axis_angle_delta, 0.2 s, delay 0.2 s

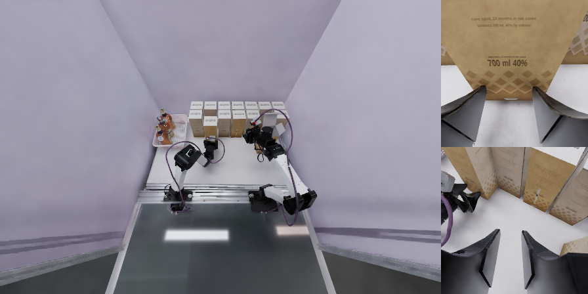R 330 -168 307, 82 45 -36, 48 -88 -1, 30. L 444 79 60, 100 0 -10, 0 -100 0, 61. Camera -165 11 956, 53 -1 -85, 0 -100 1

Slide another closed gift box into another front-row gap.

right position: -0.8 -8.0 -0.4; rotation: -0.27 0.62 -0.74 13.3; gripper: 4.0
left position: 7.1 0.3 1.3; rotation: -0.52 -0.80 0.30 2.8; gripper: 6.2
